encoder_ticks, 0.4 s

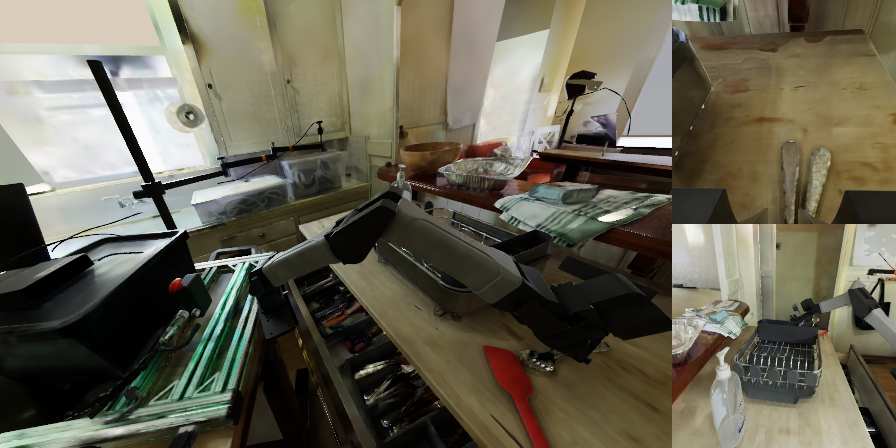R joints -49 150 120 -15 -44 -29, 480 -396 30, 86 7 -51, 3 -100 -8, 25. Camera 3 -467 452, 37 82 -43, 89 -45 -11
1490,3753,3414,1880,1549,1721,25

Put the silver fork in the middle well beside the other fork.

1491,3759,3399,1908,1550,1719,26
